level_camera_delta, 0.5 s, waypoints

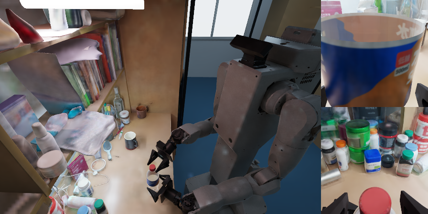R -37 689 477, -65 29 -70, -74 -1 68, 55. L -35 827 474, -79 8 60, 61 0 80, 89. Base. Camera 943, 0 56 83, 100 0 0

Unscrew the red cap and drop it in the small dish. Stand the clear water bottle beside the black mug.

R499500500500500500461 L498501498500499500459 B500500500
